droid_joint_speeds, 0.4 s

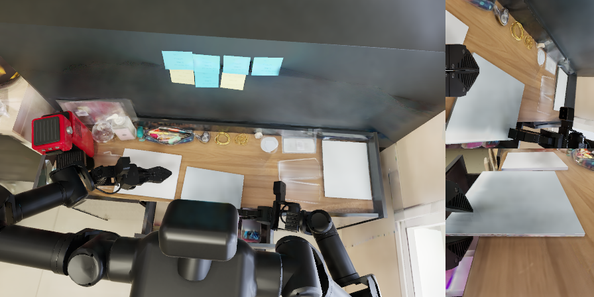R joints 31 -43 -2 -120 -107 61 -13, 191 -99 3, 6 80 -60, -4 -60 -80, 34. L joints 65 94 18 -116 47 -19 -23, 308 166 90, 27 -83 -49, -95 -31 0, 0. Camera 19 -48 1214, 34 1 -94, 8 -100 2

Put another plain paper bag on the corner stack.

[0.00, 0.00, -0.01, -0.03, -0.07, -0.01, -0.08, 0.97, 0.00, 0.00, 0.00, 0.00, 0.00, 0.00, 0.00, 1.00]
